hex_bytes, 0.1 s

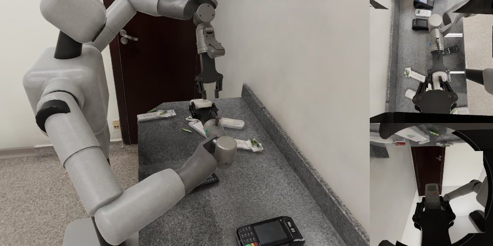R 59 460 792, -21 -3 98, -98 0 -21, 49. L 89 408 761, 11 88 -47, -98 1 -20, 34. Camera 666, 0 56 83, 100 -1 0

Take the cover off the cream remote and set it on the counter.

8008008008008008009727DB80781080080080086A
